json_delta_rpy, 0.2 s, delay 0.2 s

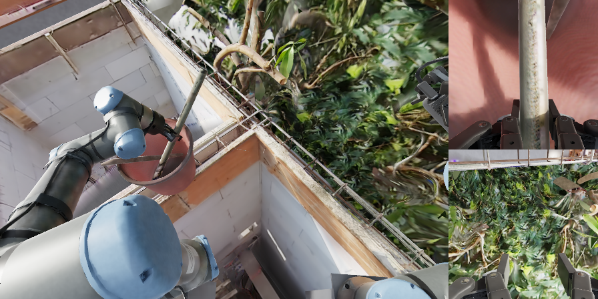R 379 -371 421, 46 -1 -89, 71 61 36, 51. L 493 304 181, 27 -27 -92, 70 71 0, 28. Camera 7 -8 861, 52 15 -84, 8 -99 -13

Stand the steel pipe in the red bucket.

{"left": {"position": {"x": 0.4, "y": -0.6, "z": 0.9}, "grip": 0.00}}
